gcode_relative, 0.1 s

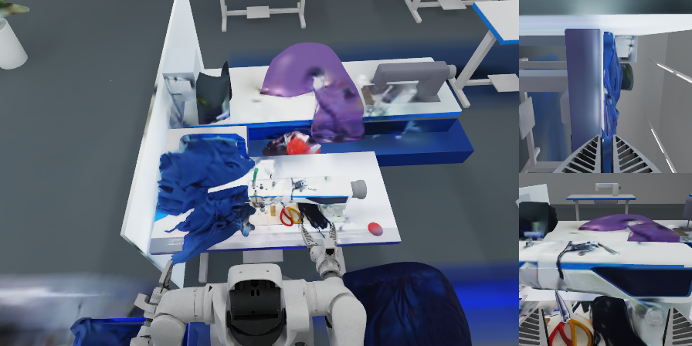R 335 -257 230, 93 0 -37, 0 -100 0, 119. L 276 406 7, 98 -20 0, 0 0 100, 8. Camera -149 -23 1415, 54 0 -84, -4 -100 -2

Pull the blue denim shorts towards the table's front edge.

T2 G91 G1 X0.0 Y0.0 Z0.0 A0.0 B0.0 C0.0 S0.0
